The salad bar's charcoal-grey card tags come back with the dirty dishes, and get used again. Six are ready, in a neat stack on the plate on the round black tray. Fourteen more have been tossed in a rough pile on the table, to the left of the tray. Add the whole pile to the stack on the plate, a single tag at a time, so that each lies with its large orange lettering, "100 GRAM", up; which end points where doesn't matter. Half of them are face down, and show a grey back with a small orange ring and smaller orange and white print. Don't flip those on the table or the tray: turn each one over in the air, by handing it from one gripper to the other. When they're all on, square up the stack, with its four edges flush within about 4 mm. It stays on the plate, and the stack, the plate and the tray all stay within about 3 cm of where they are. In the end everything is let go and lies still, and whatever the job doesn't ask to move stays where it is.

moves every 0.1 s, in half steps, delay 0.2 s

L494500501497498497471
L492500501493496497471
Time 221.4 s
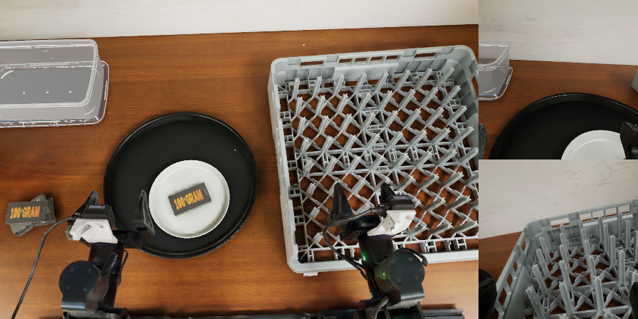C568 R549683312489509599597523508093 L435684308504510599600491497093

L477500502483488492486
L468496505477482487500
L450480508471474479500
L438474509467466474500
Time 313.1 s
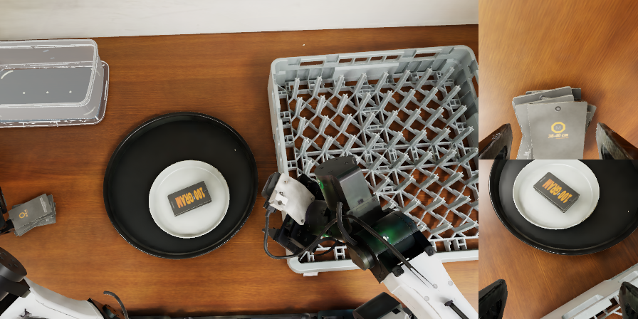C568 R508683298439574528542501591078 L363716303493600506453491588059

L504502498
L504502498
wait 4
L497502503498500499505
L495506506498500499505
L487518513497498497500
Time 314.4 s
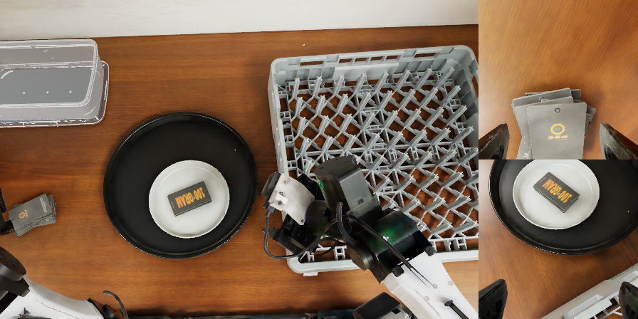C568 R508683298439574528542501591078 L362719303496600503453495588064

L494528508495498493500
L492520509
L490516510
L490510510
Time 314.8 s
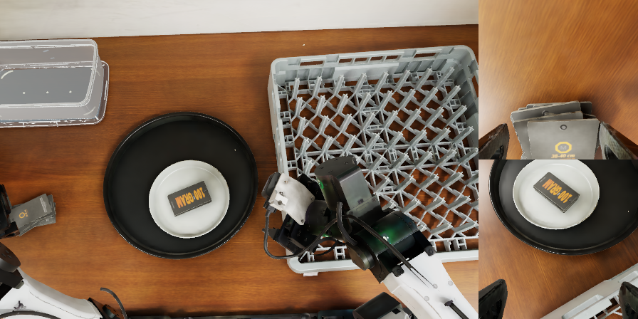C568 R508683298439574528542501591078 L363723302499600500453499588064

L490510510
L491510511
L491510511
L491510508
L490510510
L494508508
L495504506
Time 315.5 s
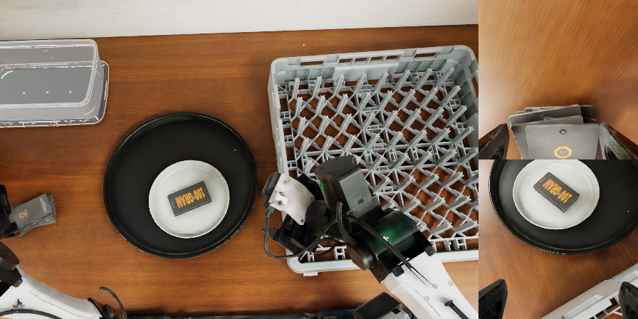C568 R508683298439574528542501591078 L362724303500600500453500588064

L496500505
hold
hold
hold
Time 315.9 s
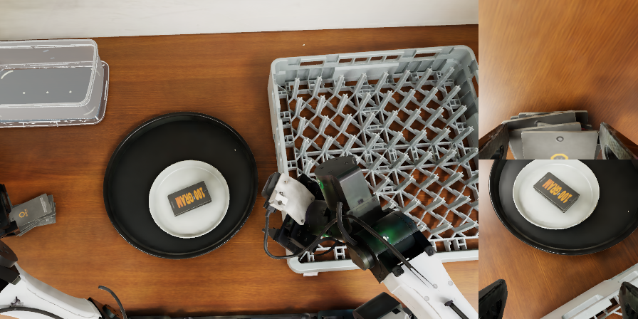C568 R508683298439574528542501591078 L361724303500600500452500588064

hold
L508500506500502500500
L513500513500506500500
L511500512
L508500506
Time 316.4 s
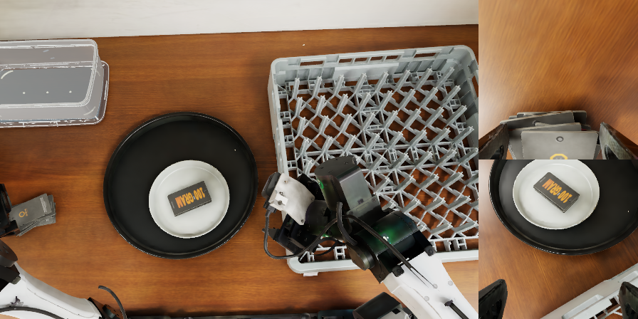C568 R508683298439574528542501591078 L362724304500600500453500588064

L501500498
L498500496500500500500
hold
hold
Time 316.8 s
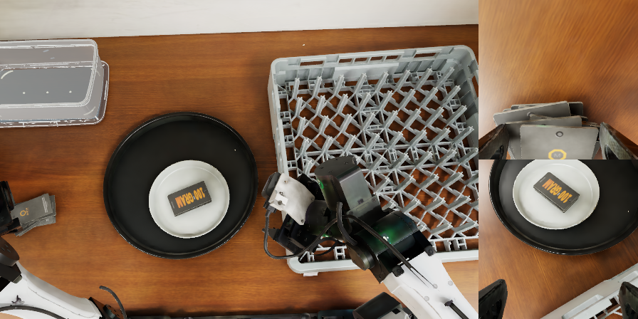C568 R508683298439574528542501591078 L363724305500600500454500589064

hold
hold
L500500497498500499481
L501500498498500499481
L499500502500500500490
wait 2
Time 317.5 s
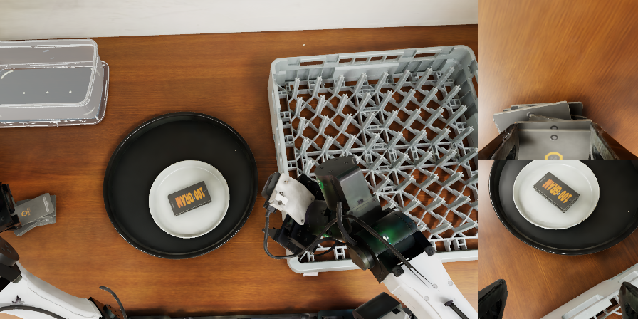C568 R508683298439574528542501591078 L363724305500600500454500589049

hold
L500500500500500500506
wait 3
L499498502
L497496500
L497496500
L499496502
L500498500
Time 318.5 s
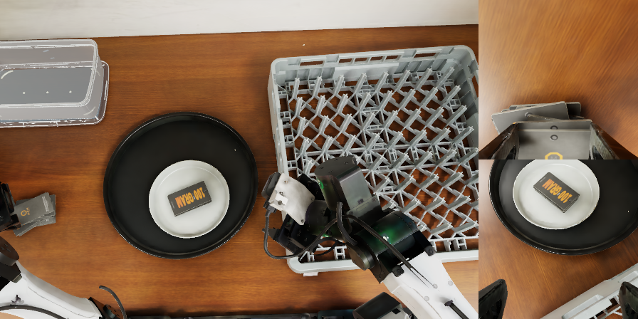C568 R508683298439574528542501591078 L362724305500600500454500589049

L501500498
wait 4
L501500498500500500514
L501500498500500500507
hold
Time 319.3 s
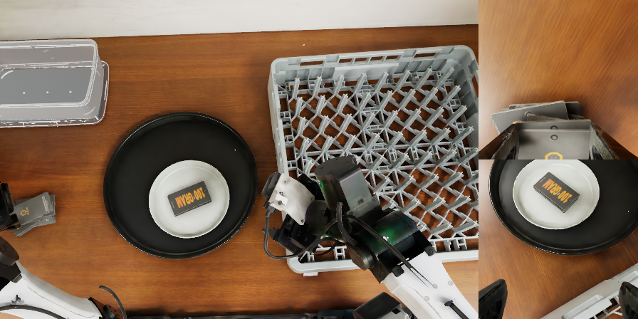C568 R508683298439574528542501591078 L362724305500600500454500589054

hold
hold
hold
hold
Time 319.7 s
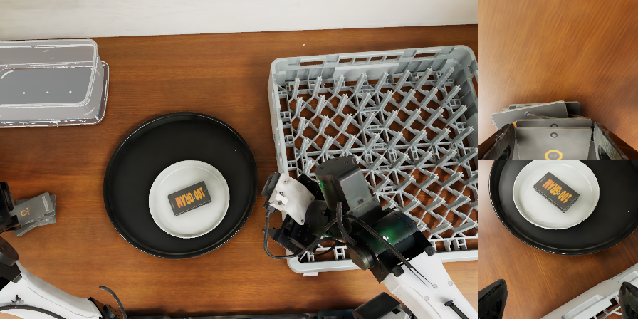C568 R508683298439574528542501591078 L362724305500600500454500589056

L501500498500500500489
L503500497500500500489
L504500498500500500495
L504500498
hold
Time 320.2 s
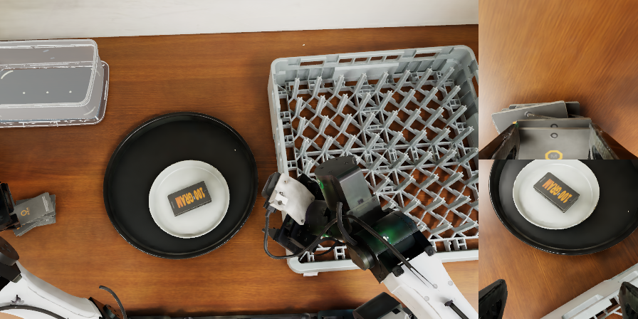C568 R508683298439574528542501591078 L362724305500600500454500589048

hold
L503500497500500500506
hold
hold
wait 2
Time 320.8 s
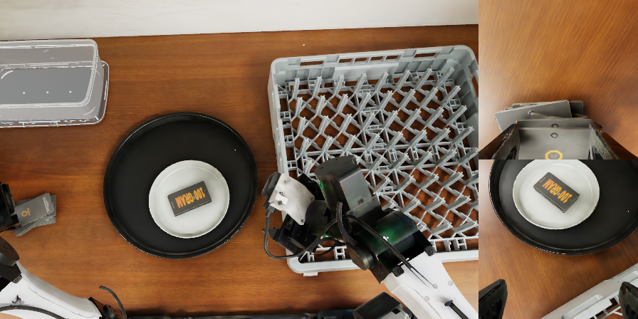C568 R508683298439574528542501591078 L363724305500600500454500589048

R493498505497502503500 L499490502502500501508
R488496508497504507500 L499480502505500504500
R474488520492508517500 L497450503510500510500
R463484524487512526500 L495422506516500518500
R447476534477518538500 L506392521531502522500
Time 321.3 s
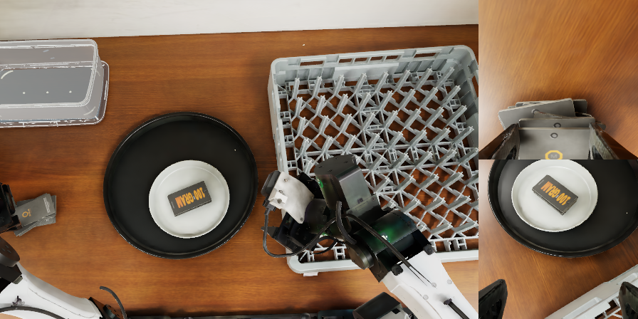C568 R506682300437572529544502590078 L364723304500600500454500589048

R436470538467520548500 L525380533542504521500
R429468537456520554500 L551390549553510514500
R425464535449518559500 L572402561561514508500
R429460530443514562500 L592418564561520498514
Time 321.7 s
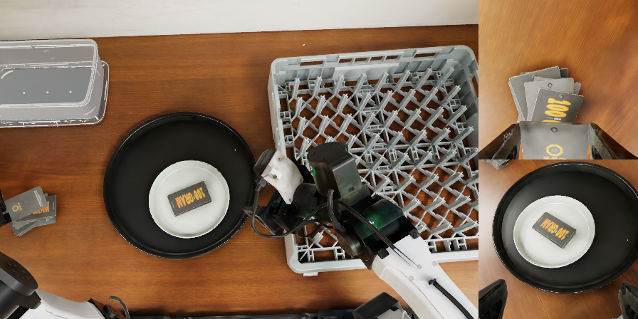C568 R496678308425559530549519585078 L366705306486597518457477587047

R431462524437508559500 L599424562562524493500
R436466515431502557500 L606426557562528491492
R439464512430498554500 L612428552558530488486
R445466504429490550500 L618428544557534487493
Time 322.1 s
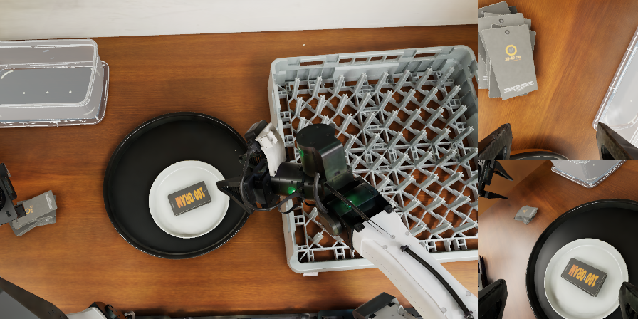C568 R484671315411538524542552574078 L379693314486586549467449579053

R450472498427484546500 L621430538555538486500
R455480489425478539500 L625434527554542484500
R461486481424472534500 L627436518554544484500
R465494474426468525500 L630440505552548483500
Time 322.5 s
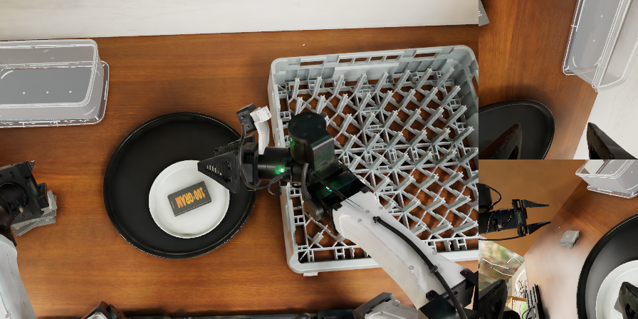C568 R476666318402517512520580557078 L396683319498568574479428566046

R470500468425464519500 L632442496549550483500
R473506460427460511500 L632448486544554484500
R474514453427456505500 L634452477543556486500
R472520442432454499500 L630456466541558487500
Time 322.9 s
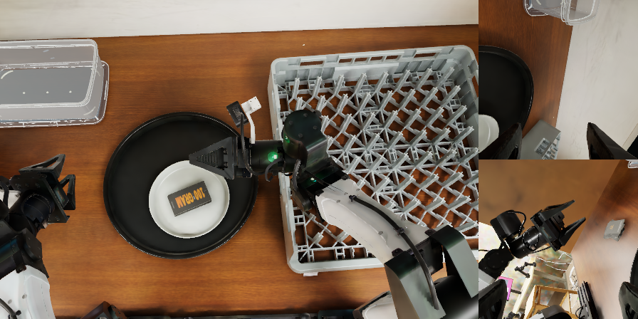C568 R471664316400502494500595532078 L415676319517546587489413548046

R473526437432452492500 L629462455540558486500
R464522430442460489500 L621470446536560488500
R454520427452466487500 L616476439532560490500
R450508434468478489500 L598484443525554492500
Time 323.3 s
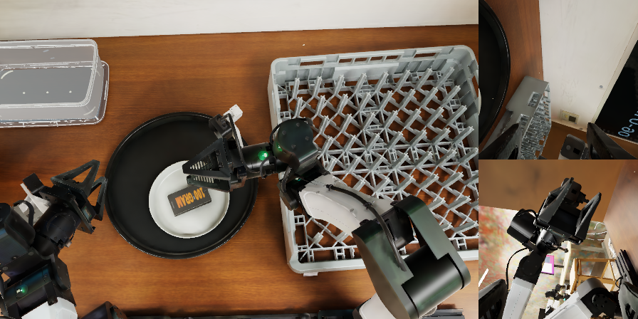C568 R467667307404496472494600503078 L434670313541524588498404527046

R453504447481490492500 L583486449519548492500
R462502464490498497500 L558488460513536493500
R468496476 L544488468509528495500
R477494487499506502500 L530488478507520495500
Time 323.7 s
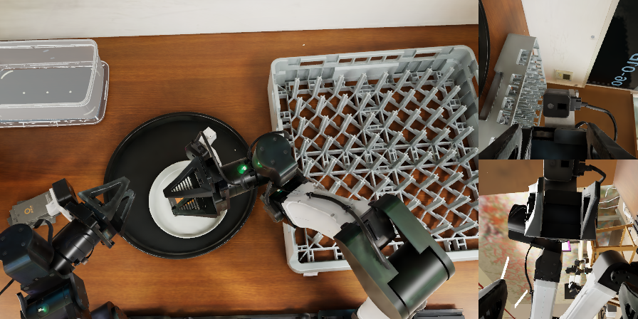C568 R460669296408496461500599489078 L446670305560513579500401515046

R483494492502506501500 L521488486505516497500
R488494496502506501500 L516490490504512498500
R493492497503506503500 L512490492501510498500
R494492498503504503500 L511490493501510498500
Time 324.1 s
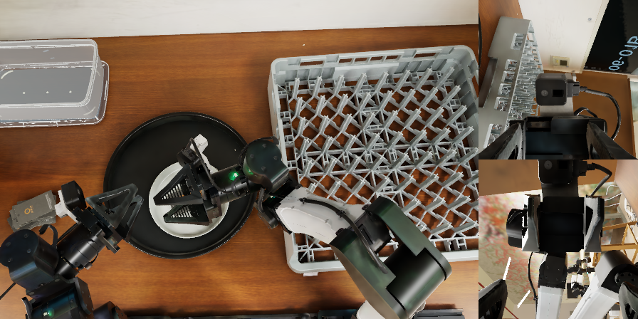C568 R458669295408496462501599488078 L448670304564510576500401513046

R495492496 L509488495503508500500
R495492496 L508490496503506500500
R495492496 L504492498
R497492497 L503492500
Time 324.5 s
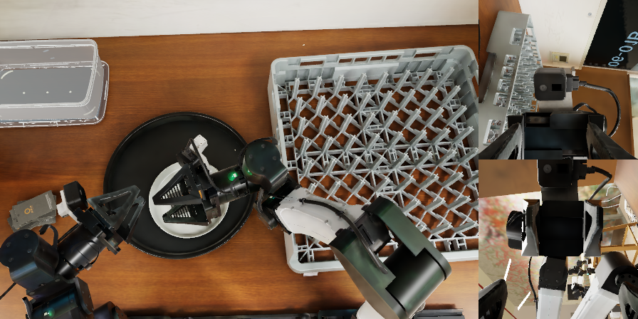C568 R457669295407496463501599488078 L449669303566510574500401513046

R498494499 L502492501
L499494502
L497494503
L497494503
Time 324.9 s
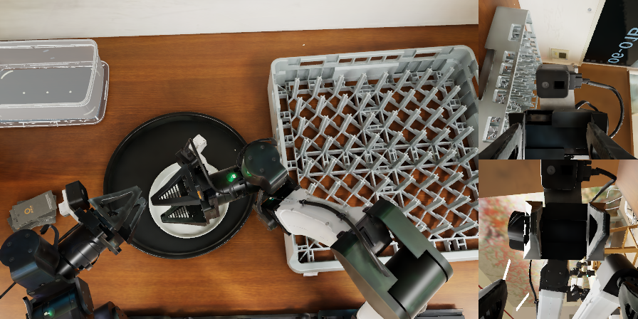C568 R457668295407496464499599489078 L450669302567509573500401512046

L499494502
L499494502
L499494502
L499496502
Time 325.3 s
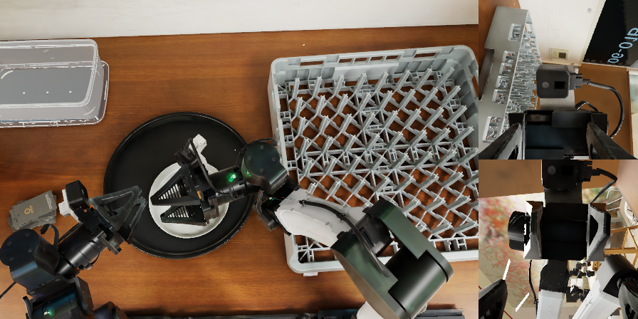C568 R457668295407496464499599489078 L450669303567509573500401513046

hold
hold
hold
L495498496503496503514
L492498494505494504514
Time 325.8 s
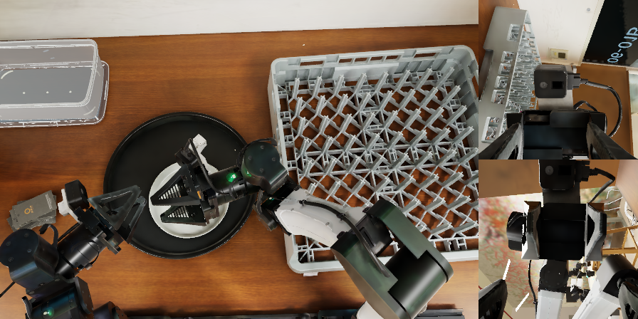C568 R457668295407496464499599489078 L450668303567509574500401512046

R505500507500504500500 L476496501505482507507
R509500515500506500500 L458498510502472507500
R521502540502516501500 L423500535486456504500
R532504565503524500500 L395502557472444500500
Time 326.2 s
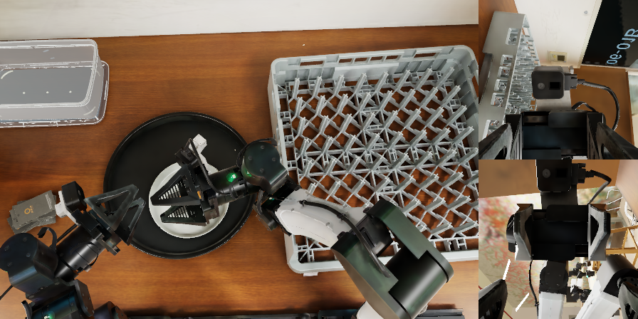C568 R457668294407495464499599490078 L447668303563509577501401511060

R543506584503532500500 L369514569459436500500
R547502585504532501500 L355532571451430504500
R540502565503526500500 L345550558444432509500
R531504551503520500500 L340560545440432511500
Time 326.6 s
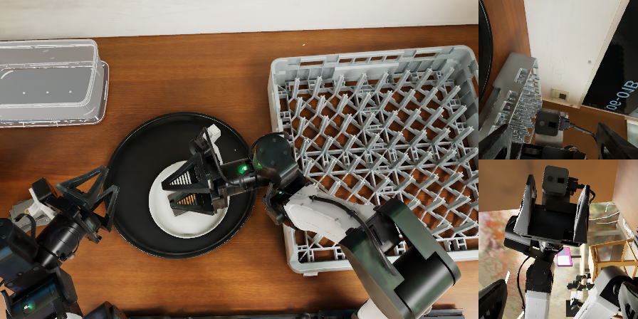C568 R462668304403496476498600491078 L431668312539525588491405531060

R520504532503514500500 L338572529435438514500
R512504523502510501500 L341580513432442514500
R510504516500506500500 L344588492429448517500
R509504515 L350596479425454517500
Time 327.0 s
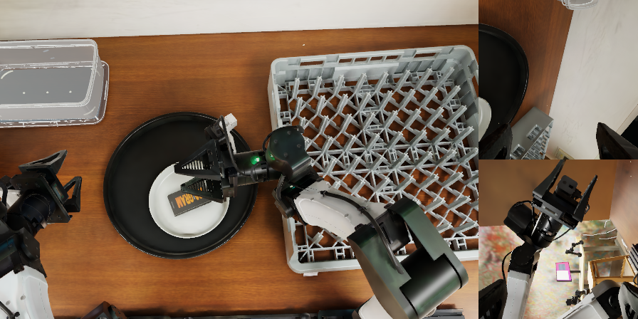C568 R465668309402496482498600492078 L407679320513558581476423559060

R509504515 L354596462421460518500
R509504515 L355598450418464519500
R507504511 L366596440421472518500
R503504505 L374592437423478515500
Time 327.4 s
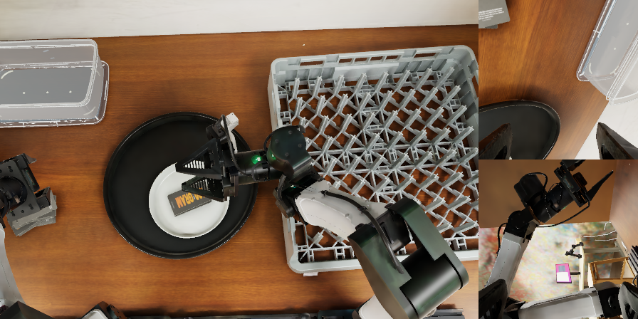C568 R466668310401496483498600492078 L386694318496586550463452580060

R502504504 L394584440434486511500
L411580448445490507500
L443574459459494500500
L467570468468498495500
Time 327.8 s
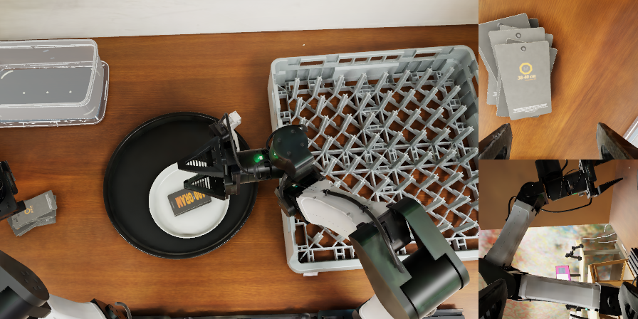C568 R466668311401496484497600492078 L369709313491598518456480587060

L488560470475500493500
L497552469479500491500
L513542474486500489500
L525538482489502486500
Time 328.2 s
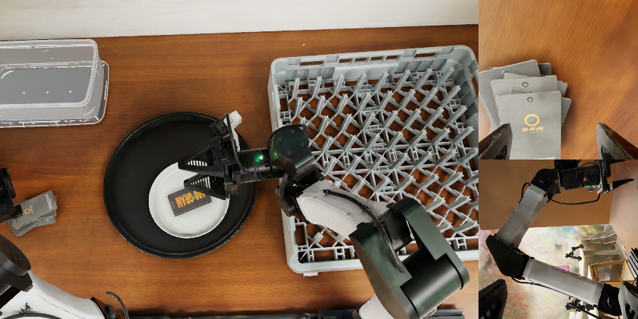C568 R466668311401496484497600492078 L365719311493600506454492589060

L522530482492502488500
L521528481492500488500
L519522479492500491500
L518520481492500491500
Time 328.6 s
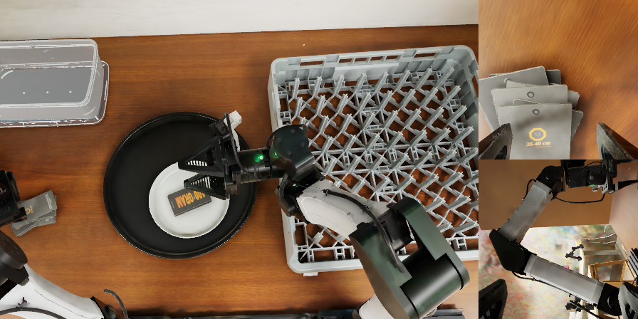C568 R466668311401496484497600492078 L366722310496600504454495589060

L516520480492500491500
L516520480492500491500
L516518480493500492500
L517516483493500492500
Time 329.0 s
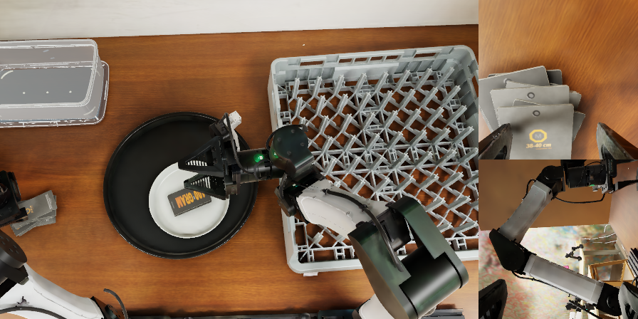C568 R466668311401496484498600492078 L366722310496600503454495589060

L517514483493500492500
L515514484495500493500
L510512488
L509508492
